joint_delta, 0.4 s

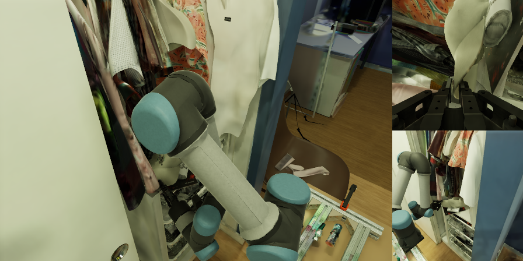R joints -165 -46 151 -114 -241 -107, 405 122 56, 96 -25 13, 7 -25 -97, 10. Camera -105 535 846, 49 -60 -63, -77 -64 0

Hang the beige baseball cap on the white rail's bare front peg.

R512450528508524462490
